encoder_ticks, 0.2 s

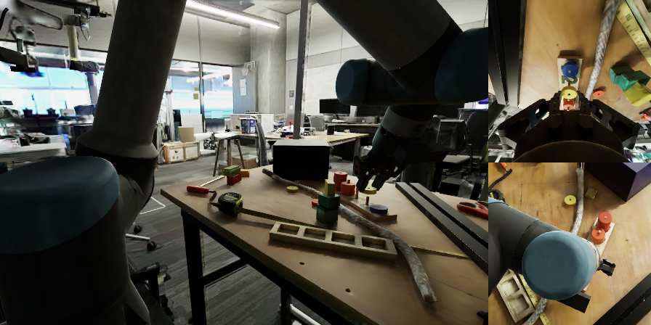R joints -210 -72 109 -126 -62 87, 591 -59 68, 22 41 -88, -89 46 0, 33. Camera -1 -319 250, 61 76 -21, 78 -63 -2
-347,1234,3291,612,1339,3034,33

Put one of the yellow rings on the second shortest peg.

-346,1239,3296,603,1339,3034,0
